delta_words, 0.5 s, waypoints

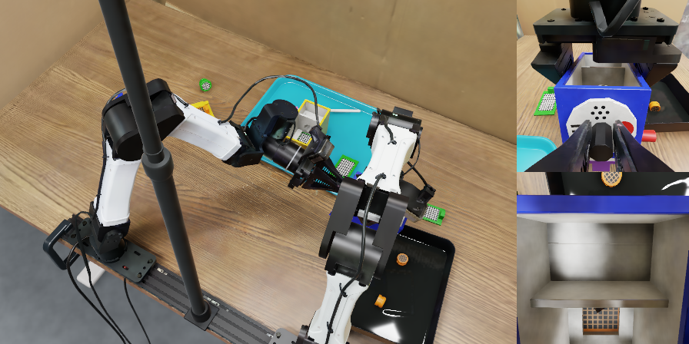R 231 931 542, 0 100 -3, -48 -3 -88, 70. L 158 901 582, 86 23 -46, -46 -6 -88, 18. Camera 1067, -1 83 56, 100 1 0

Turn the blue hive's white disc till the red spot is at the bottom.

R right 0 tipaway 0 close 42 L right 1 down 6 tipaway 1 close 13
